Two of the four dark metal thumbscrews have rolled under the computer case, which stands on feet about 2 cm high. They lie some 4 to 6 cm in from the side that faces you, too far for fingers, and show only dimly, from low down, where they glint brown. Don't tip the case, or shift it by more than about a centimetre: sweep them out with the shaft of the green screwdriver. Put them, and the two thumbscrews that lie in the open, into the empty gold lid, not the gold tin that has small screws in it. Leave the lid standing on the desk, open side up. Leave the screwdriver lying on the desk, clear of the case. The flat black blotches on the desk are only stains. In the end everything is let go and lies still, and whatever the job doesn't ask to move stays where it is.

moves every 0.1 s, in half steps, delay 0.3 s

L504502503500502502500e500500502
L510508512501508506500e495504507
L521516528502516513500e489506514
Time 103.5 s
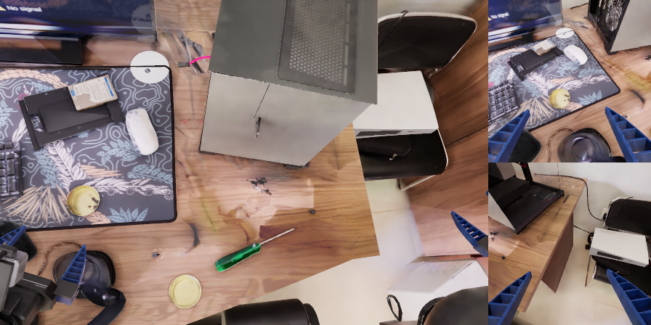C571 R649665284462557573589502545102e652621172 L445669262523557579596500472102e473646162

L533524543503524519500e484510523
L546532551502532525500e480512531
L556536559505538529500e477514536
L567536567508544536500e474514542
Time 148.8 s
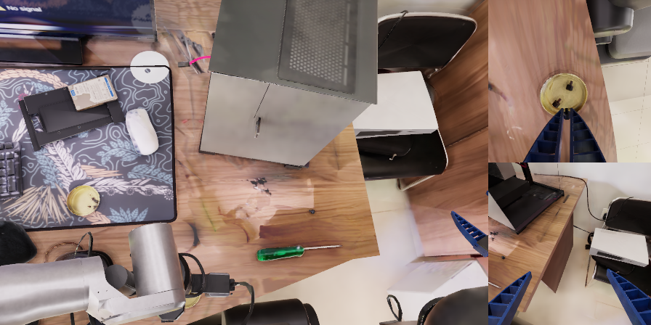C571 R649665284462557573589502545102e652621172 L499708237511598484505483401009e436609232

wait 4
L500506500
L500512500
L500518498
L500520498
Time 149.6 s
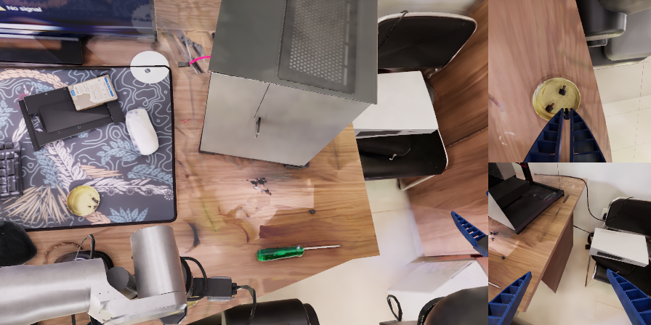C571 R649665284462557573589502545102e652621172 L500708235511598483505482402009e436610232

L500514498
L500506498
L500502498500502500514
L500502498500502500511
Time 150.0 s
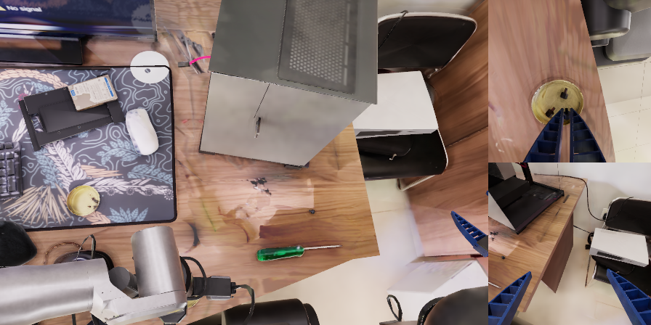C571 R649665284462557573589502545102e652621172 L500712235511598483505482402009e437612232

L500502498500500500507
hold
hold
hold
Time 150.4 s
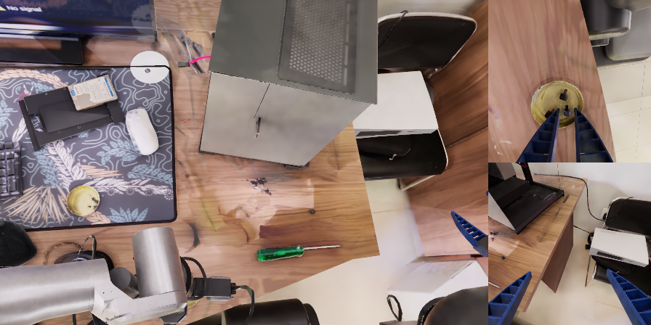C571 R649665284462557573589502545102e652621172 L500712235511598483504482402019e437612232

L509460508500500500506
L520420514500500500506
L517442519
L506482511
hold
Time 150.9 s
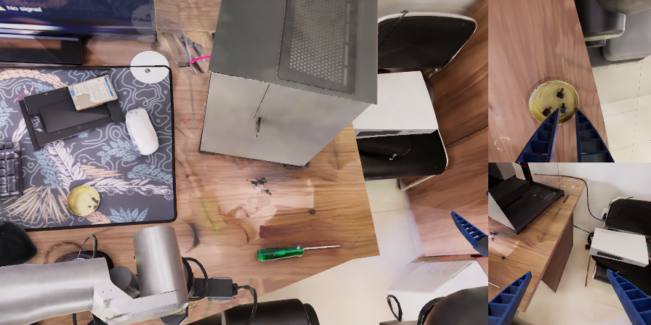C571 R649665284462557573589502545102e652621172 L501707235511598481505481402022e437611232

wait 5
L505502507e503502505
L521510528505502497500e511514516
L545520557508504491500e523528531
L571528580511508486500e537540543
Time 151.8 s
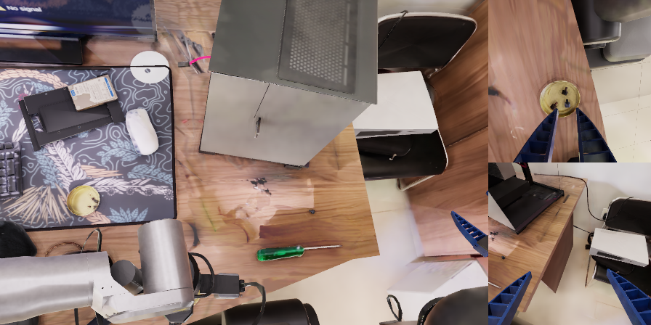C571 R649665284462557573589502545102e652621172 L502702237511598483504482402024e437608235

L594530596515508482500e551548554
L617528605516508481500e564552561
L633524608516510479500e578554561
L647516606518510477500e589552559
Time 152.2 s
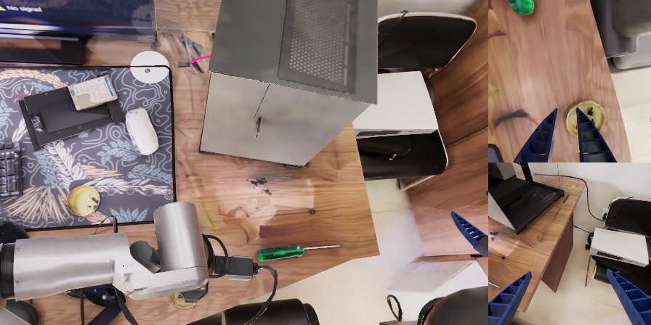C571 R649665284462557573589502545102e652621172 L513707249518598488499488401024e443614241

L653508595516510477500e596546552
L654500581514510478500e602540545
L646494567514508480500e599532536
L633490553511508484500e593524527
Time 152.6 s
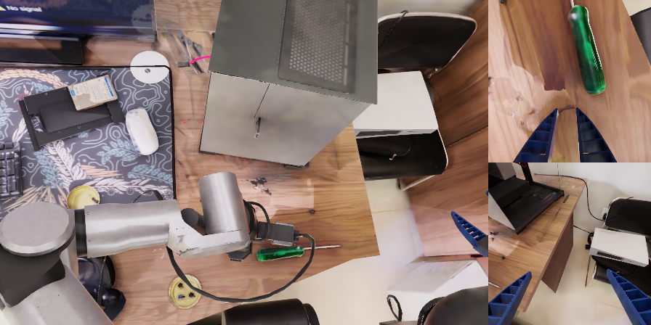C571 R649665284462557573589502545102e652621172 L541711271532595498491501400024e459625253

L611490537508506487500e580518519
L585490524506504489500e559512511
L550494513505504493500e533506506
L519498508e514502503
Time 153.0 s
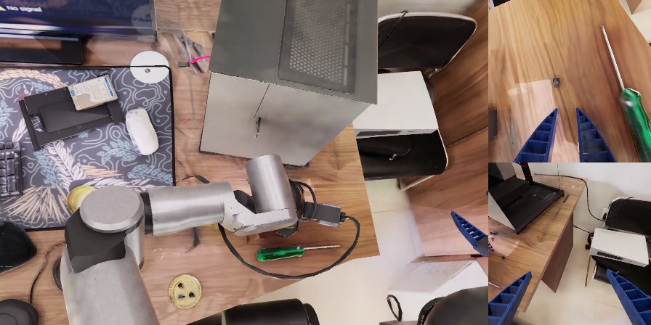C571 R649665284462557573589502545102e652621172 L570710283545589503486511402024e478631260

L504500503
hold
hold
hold
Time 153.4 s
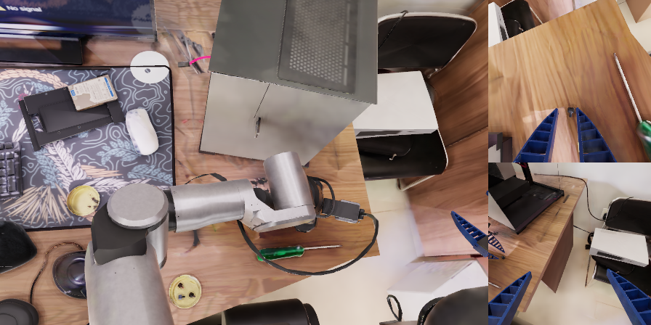C571 R649665284462557573589502545102e652621172 L579709286548587505484514402024e485633261

L500510498
L503520496
L501526494
L499524496
L498518498
L498512498
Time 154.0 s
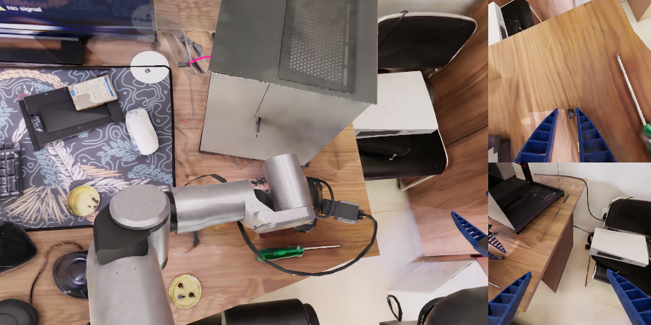C571 R649665284462557573589502545102e652621172 L579711286548587505484515402024e485633261

L501506496498500500476
L500504498498500500476
L500504498500498500489
L498502498500498500492
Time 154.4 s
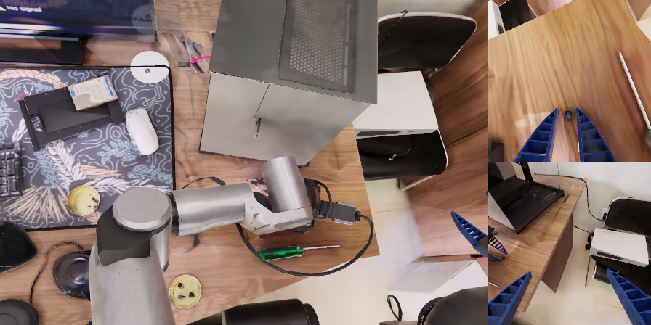C571 R649665284462557573589502545102e652621172 L579714286548587505484515402018e486635260

L499502496498500502492
L498502498500500502492
L487464494
L478426488
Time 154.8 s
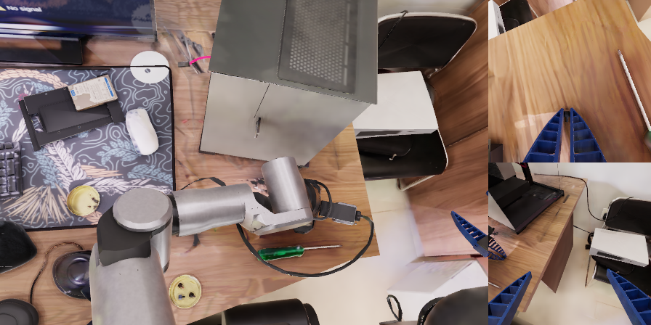C571 R649665284462557573589502545102e652621172 L579714285549587505485514402009e486635260

L490440498
L500478502
hold
hold
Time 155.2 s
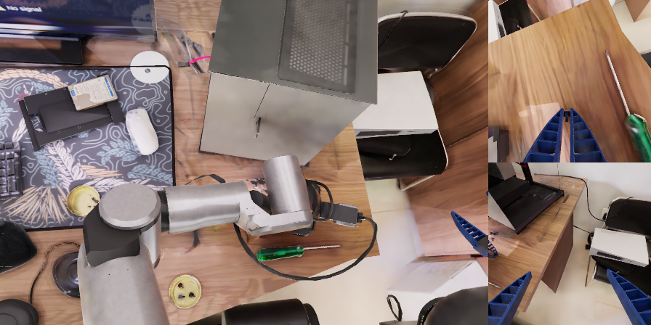C571 R649665284462557573589502545102e652621172 L577706283548588505485514402009e482632261

hold
L492500499498498500492e491502496
L467504494492494497492e467512482
L432510482487488496492e437526458
L396516469480484498492e412532435
